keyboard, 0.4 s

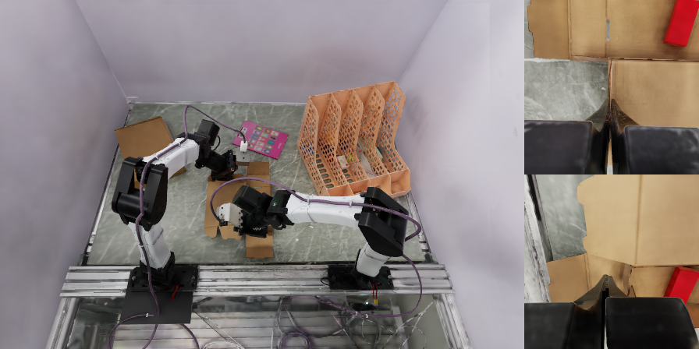R -3 886 318, -46 89 0, -1 -1 100, 0. L -72 868 512, 68 74 1, 3 -1 -100, 1. Camera 943, 3 85 52, 100 -4 0

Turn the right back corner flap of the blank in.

R> d2 w13 L> x1
